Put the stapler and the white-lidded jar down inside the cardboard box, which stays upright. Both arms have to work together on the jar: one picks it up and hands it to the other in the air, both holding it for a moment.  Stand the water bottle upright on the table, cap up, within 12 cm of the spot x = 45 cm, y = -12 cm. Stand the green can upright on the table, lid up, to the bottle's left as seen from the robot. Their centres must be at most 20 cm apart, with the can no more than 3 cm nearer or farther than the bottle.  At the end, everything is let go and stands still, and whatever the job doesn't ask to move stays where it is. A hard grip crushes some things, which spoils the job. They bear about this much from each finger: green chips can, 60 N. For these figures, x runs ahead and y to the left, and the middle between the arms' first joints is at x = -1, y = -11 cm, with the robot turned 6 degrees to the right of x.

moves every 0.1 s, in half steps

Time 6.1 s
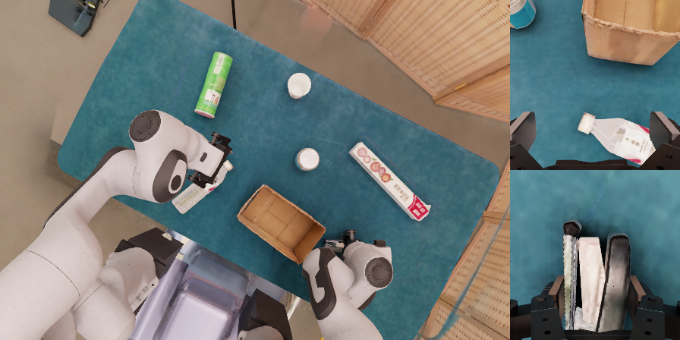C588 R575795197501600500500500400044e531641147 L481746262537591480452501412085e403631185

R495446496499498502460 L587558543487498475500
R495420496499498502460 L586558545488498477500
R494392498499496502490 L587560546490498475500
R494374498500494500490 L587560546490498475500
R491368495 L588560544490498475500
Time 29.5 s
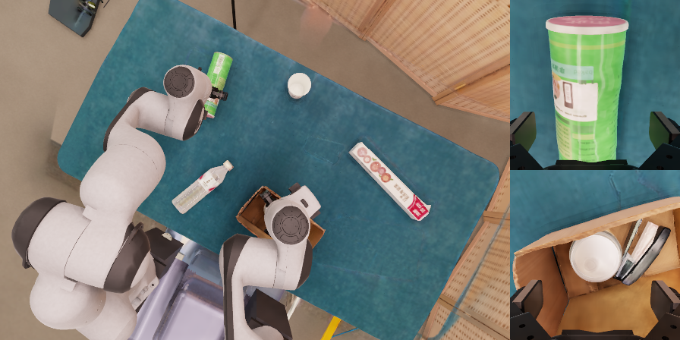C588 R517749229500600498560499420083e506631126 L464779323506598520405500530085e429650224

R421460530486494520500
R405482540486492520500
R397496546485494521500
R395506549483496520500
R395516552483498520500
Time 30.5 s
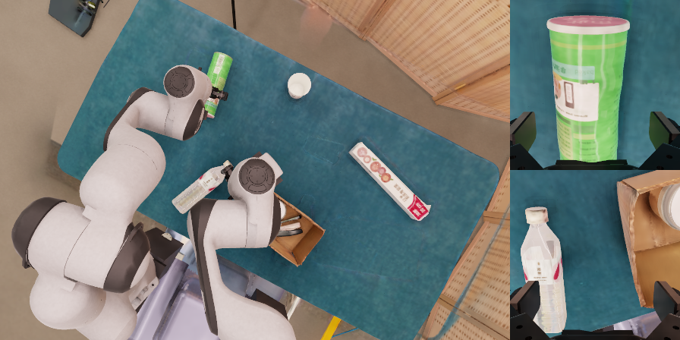C588 R489750244486598489563500422085e508636144 L464779323506598520405500530085e429650224

R414562542482498521500
R418570537480498520500
R423574537483500520500
R428580535483500520500
R432584534486500520500
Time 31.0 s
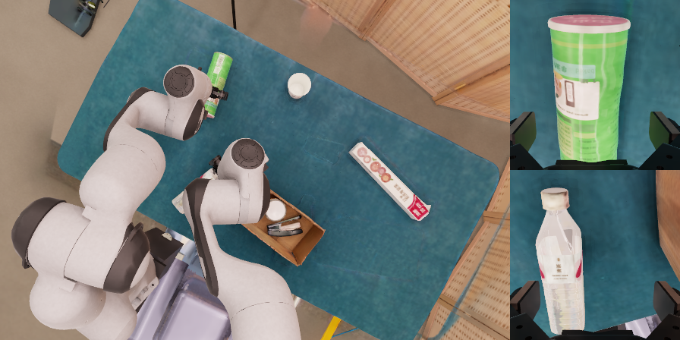C588 R479763249478596481563499422085e510643158 L464779323506598520405500530085e429650224

R437580533487500518500
R447562528490500515500
R451552526491500513500
R454544523493500515500
R455538522494500513500
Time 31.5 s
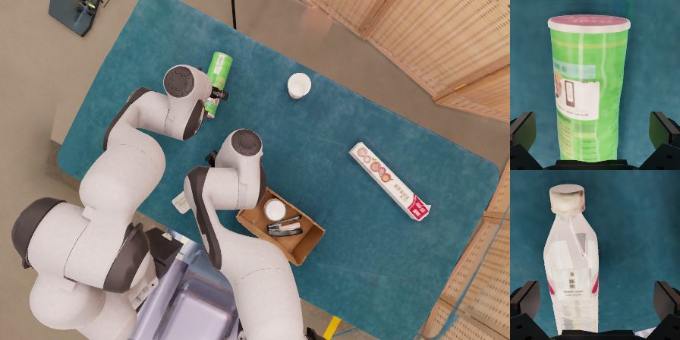C588 R474774252474594476563498422085e511650168 L464779323506598520405500530085e429650224

R457534519494498513500
R462530517495498512500
R463526516495498512500
R464524514497498510500
R464524514497498510500
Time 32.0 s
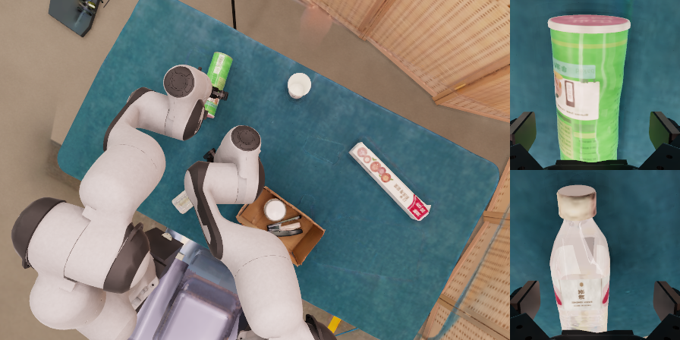C588 R472778254472593474563498422085e512654172 L464779323506598520405500530085e429650224

R466522513497498510500
R467520511497498510500
R470516511497498510500
R471510509498498509500
R472508508498498509500
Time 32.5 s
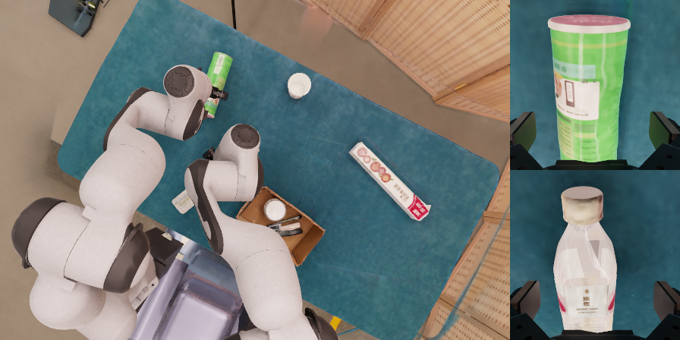C588 R471781254471592474563497422085e512656174 L464779323506598520405500530085e429650224

R472504508498498509500
R474504506498498509500
R474504506498498509500
R478506505499498507500
R486504501498498506500
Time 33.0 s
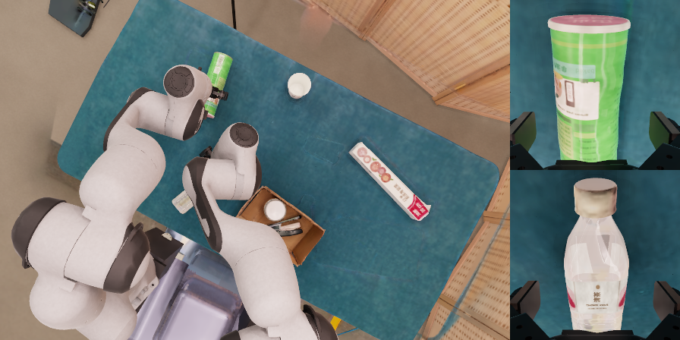C588 R468781255469591473563499422085e511657175 L464779323506598520405500530085e429650224

R494502500
hold
R504496498
R505496497
R504496495
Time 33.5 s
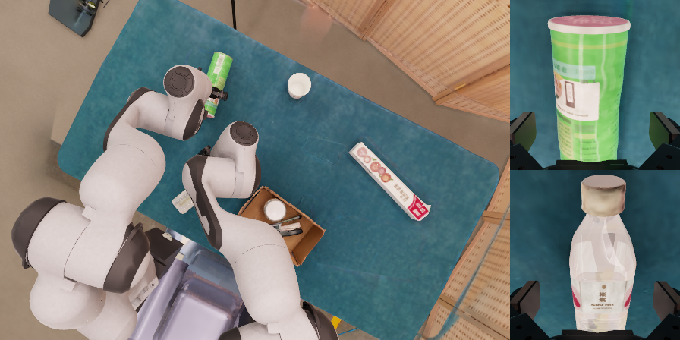C588 R467782256468591473564500423085e511658176 L464779323506598520405500530085e429650224

R504498495
R504498495
R503498497
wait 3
R493526489 L506524508
R484552481 L513548516500504500500
R478570476 L517564523
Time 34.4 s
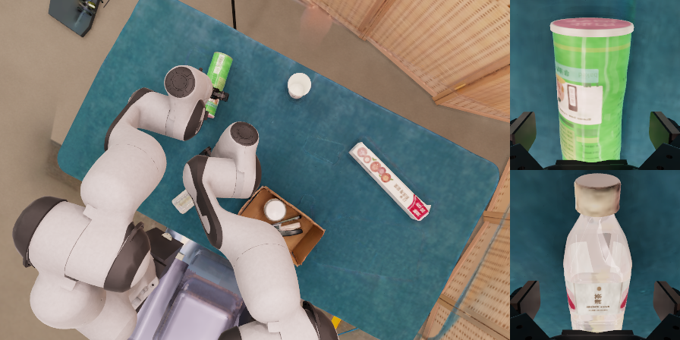C588 R467784254468590471564498423085e511659177 L465781323507598519405501531085e429651225

R474578478 L515576534
R473576482 L513578543
R482552490 L510566543
R489532498506500500500 L510552540
R495516503507500498500 L508534533507500498500
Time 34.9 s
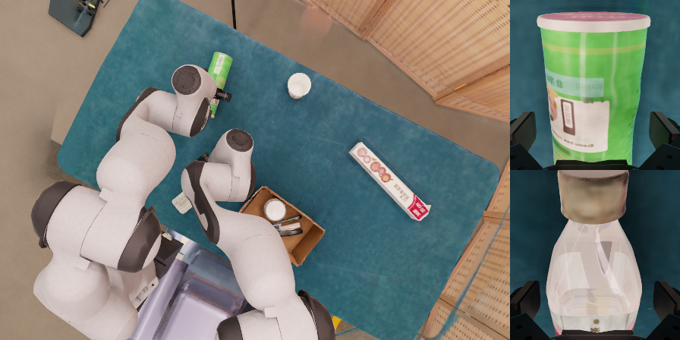C588 R464793251467590470564498423085e510662180 L466791325506598517405500532085e432657231

R498508506507500498500 L508520528507500498500
R497508503507500498460 L507512522507500498500
R496510502507500498460 L506510521506500500500
R497510500504500498460 L504512520506500500460
R498508496501500498460 L506514518506500500460
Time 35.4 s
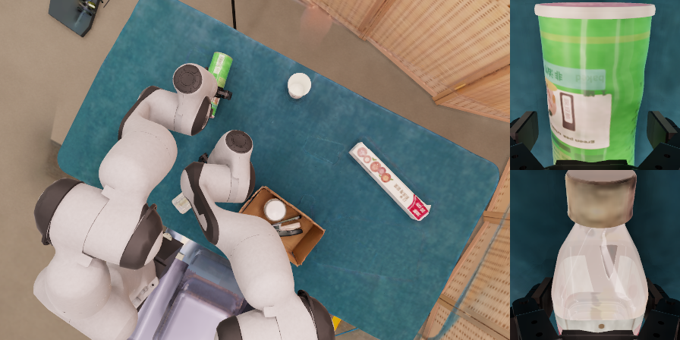C588 R464794251468590472564499423057e510662180 L467792327506598518405500532077e433658232

R500492497501500498460 L504514517506500500460
R501480498501500498460 L502512513503500500460
R507452504508500491460 L502482504498498499460
R513426506516500482460 L500454500494496498460
R523408510523500470490 L495434485478490495460
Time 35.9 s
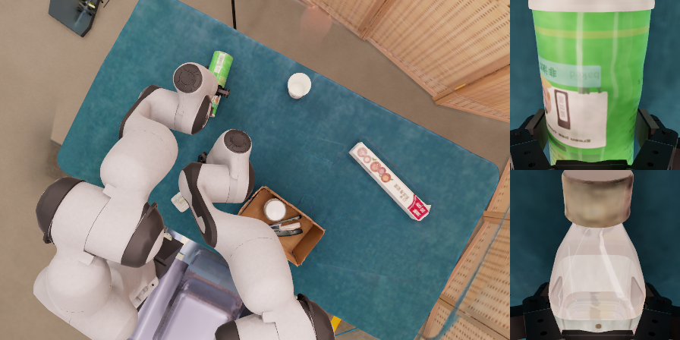C588 R464789254470592475564501424052e509660177 L467791328507598518405501531063e432658232

R535400509530502459490 L489418467464482493490
R540404505533502455490 L485410456455478491490
R543410502536504452490 L485410450454474489490
R546422502538504453490 L486418446451472490490
R546430502536504455490 L486428443450472491490
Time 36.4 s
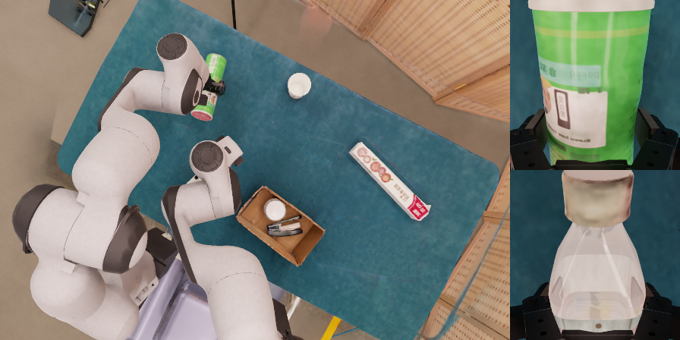C588 R470773258495600496565500424052e503648165 L465778321513599492402514517063e426653231

R546440502536504455490 L487438444450472491490
R546444505538504456490 L487444444451472492490
R543448508538504456490 L487448447450472494490
R540450508538504459490 L487452447450470494490
R539454510538504459490 L488454450447470494490
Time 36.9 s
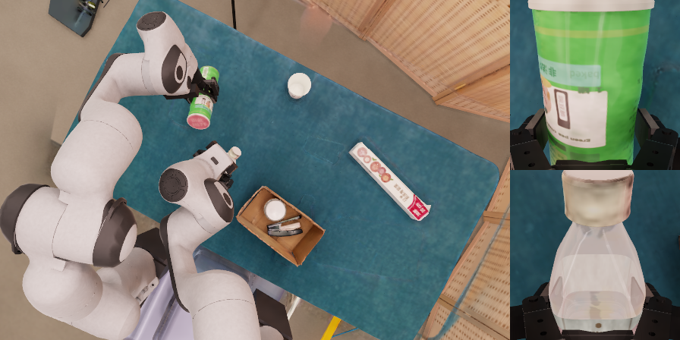C588 R478764262524595518565498424052e498643157 L462770312523591466403523496063e421653232

R538456511538504459490 L486460451447472494490
R538462511540502460490 L487466454447472494490
R538464511538502462490 L487468454446472496490
R539470510537504460490 L488470456446472496490
R541472511538504459490 L489472454446474496490
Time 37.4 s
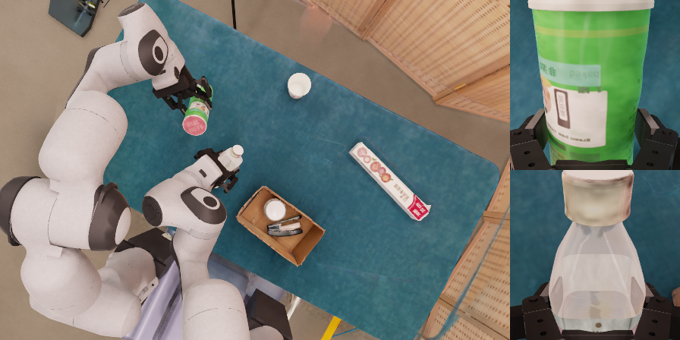C588 R484759266546580538565499424052e495642155 L460765303536575444407525473063e417657237

R539480513539504457490 L488474456447474497490
R537490516539504457490 L487476454446474496490
R537506518539504457490 L488480453444474497490
R534516524539504457490 L486484451444474497490
R527520523534502463490 L485492453444476497490
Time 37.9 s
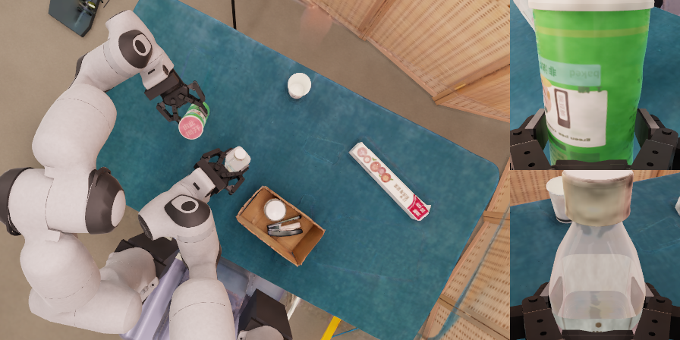C588 R491759268565555552564498423052e490644156 L458763295550553431414519452063e413662243

R520516523529502472490 L487496454446476496490
R510508522523500483490 L489496464457482498490
R503496524516500490490 L492496467462486499490
R499490523512500495490 L493494468466488500490
R497486521511500496490 L496490468467490501490
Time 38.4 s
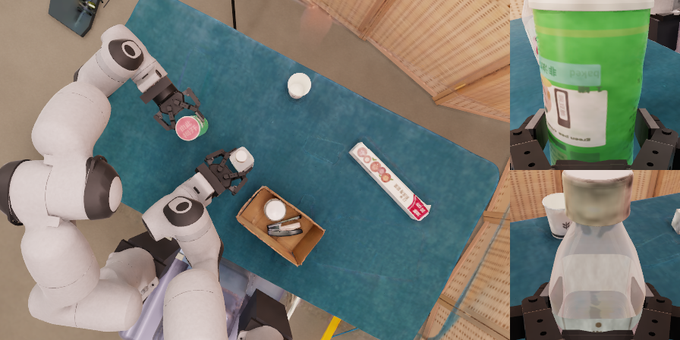C588 R494762268570546555563497423052e487647160 L456766291560535428421512440063e409667247

R496488520511500496490 L495490469469490502490
R496490517510500495490 L494488471472492502490
R497496513508500497490 L494488471473492501490
R498500509 L494488471473492501490
R499502504 L492488472475494502490
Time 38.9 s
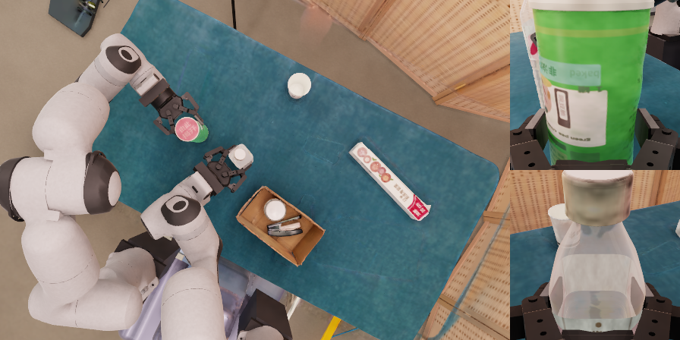C588 R493760270570542557563500423052e486648160 L456767288564526428425506435063e408670249

L494486476479496503490
L496482480483498504490
L497480485486500504490
L497478485487500502490
L497478485489500504490
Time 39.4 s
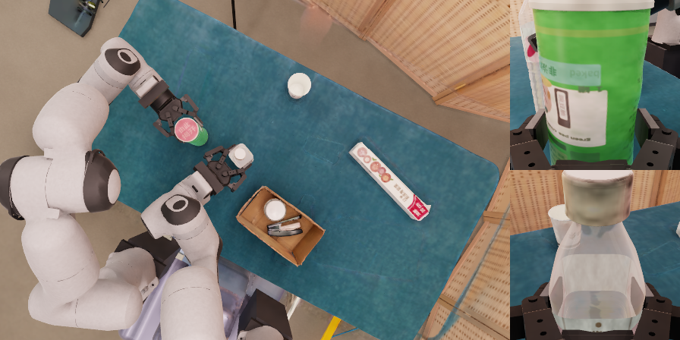C588 R493760271570542558563500423052e486648161 L455767287565522428425503433063e407671250

L498482487492500503490
L498486490495500503490
L498490493
L498492496
L498494496
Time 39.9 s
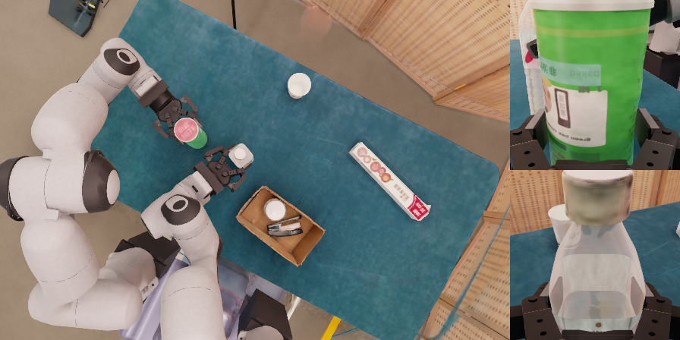C588 R493760271570542558563500423052e486648161 L455765286565521427425500433063e407670249

L498498496
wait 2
L499504502
L499504502
L499504502
L499504502
L499504502
L499504502
R500516497 L499518502
R500534497 L499532502
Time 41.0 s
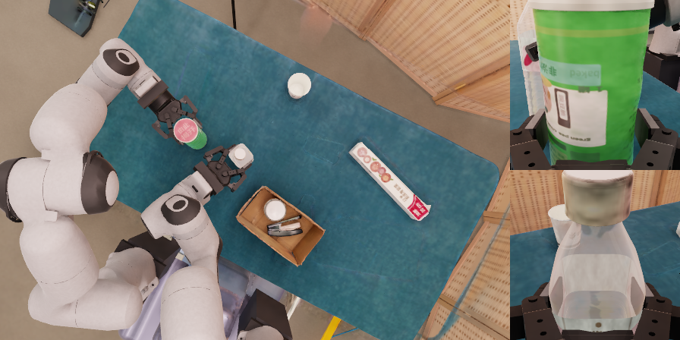C588 R493761271570542558563500423052e486649161 L455765285565521427426500433063e407669249

R500536497 L499534502
R500538500 L499534502
R499532502 L499528502
R497522503 L499522502
R496516505 L499516504
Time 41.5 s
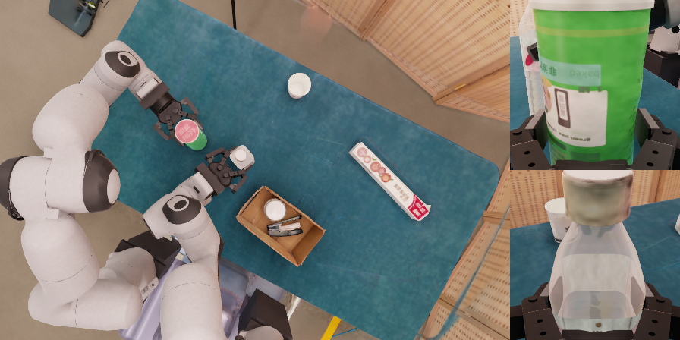C588 R494764270571542557563499422052e485650162 L455768285566521427426498433063e407671250

R496514505 L499514504
R496512505 L499516504503502497522
R496512505 L499516504503502497522
R496514505500500503533 L499516504501502498522
R496512505499498502533 L499514504501502498515
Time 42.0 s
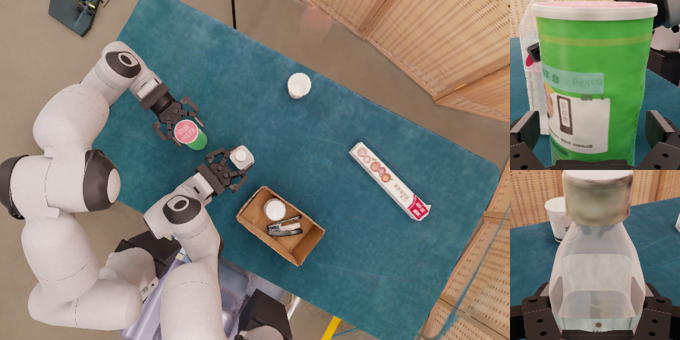C588 R494765270571541557563500422056e485650163 L455768285566520427426500433082e407671250

R489504501499498502533 L481500526503502500506
R484496497499500502525 L461488546
R482490493499500502516 L452480553
R469476478500500500507 L444474560
R462464465 L445474555494504500500
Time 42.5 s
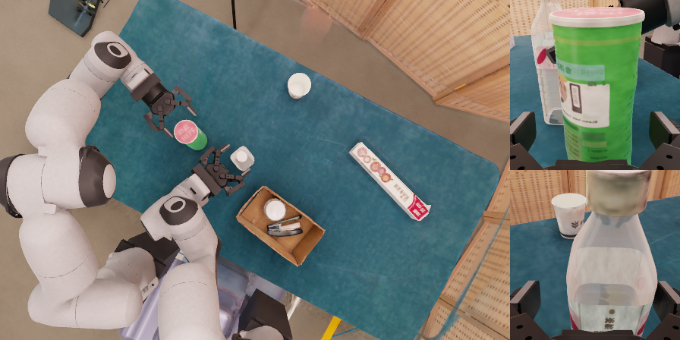C588 R490765270569542559565500424085e484650162 L449766293566522429426503432085e403673252

R458454456 L453478549493504502500
R465450452 L462484541492504503500
R481456455 L474492528492504503500
R492462454496506499500 L482494518492504503500
R500466457494506498500 L488496511492506503500
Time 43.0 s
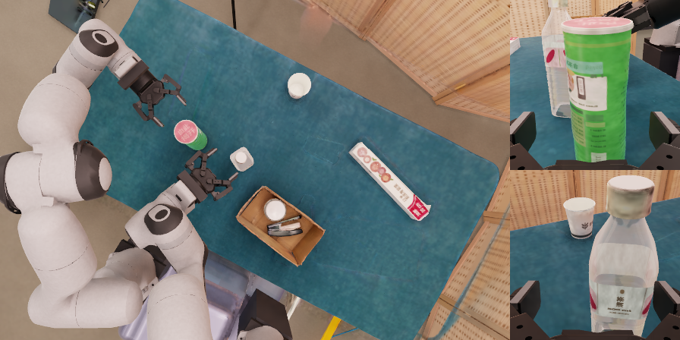C588 R482760266569541560565502424085e483648159 L443763300567522429427503432085e400678254

R501470459494504498500 L491496508493506505500
R500470460494504498500 L490496505493504505500
R500472460494504498500 L490494505493504505500
R501472462494504498500 L489494504493504502500
R501472462493504496500 L489494504493504502500
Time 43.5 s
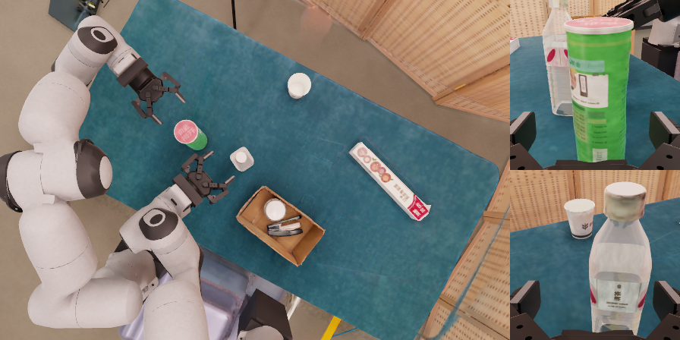C588 R479758264569541560565503424085e483647157 L442763301566522428426503433085e399679254

R503474463493504496500 L490494502493504502500
R506476466493504496500 L492496501493504505500
R510480469494504498500 L494496498493504505500
R515482471494504498500 L495496496493504505500
R516484472494504498500 L495496496492502503500
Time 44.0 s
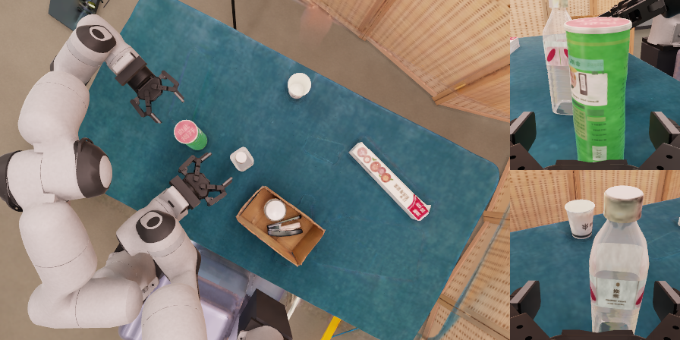C588 R478757263569541560565503424085e483646155 L441763302566522428426503433085e399680255

R515484473494504498500 L495496496492502503500
R515484473494504498500 L497498497495502503500
R511486478494504498500
R506488484
R502494491
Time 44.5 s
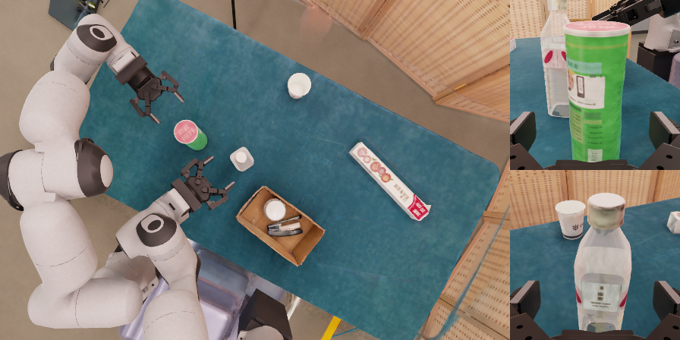C588 R480754260570542557563500423085e484644154 L441762301565521427425500433085e399681255

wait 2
R499504502
R497504503
R497504503
R499504504
R499504504
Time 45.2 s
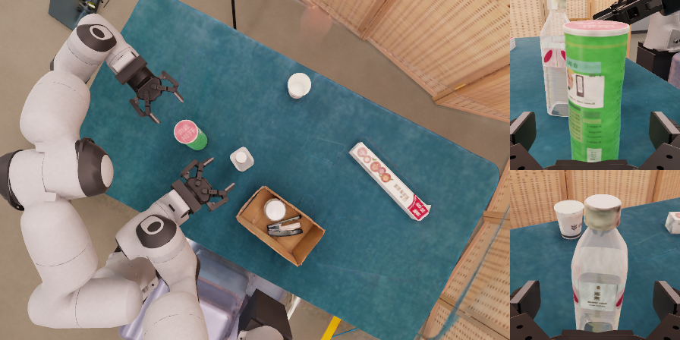C588 R480754259570542557563499423085e485644153 L441762301565521427425500433085e399681255

R499504504
R499504504
R499504504
R499504504
R499502504
R499502504
R499500504
R498500506
R499500504
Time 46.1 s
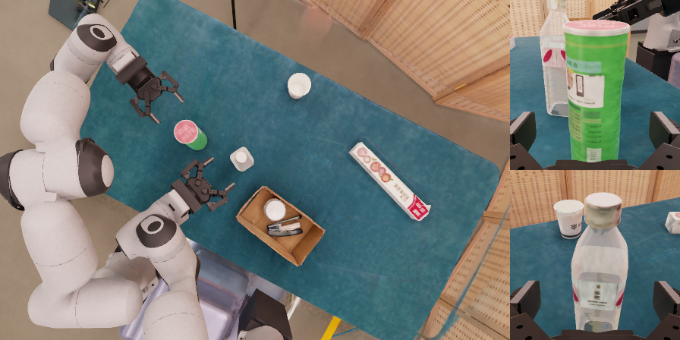C588 R480755259570542557563499423085e484644153 L441762301565521427425499434085e399681255

hold
hold
hold
hold
hold
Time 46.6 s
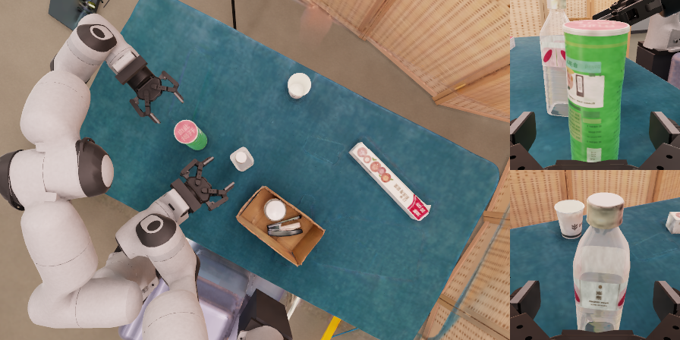C588 R480755259570542557563499423085e484644153 L441762301565521427425499434085e399681255

done
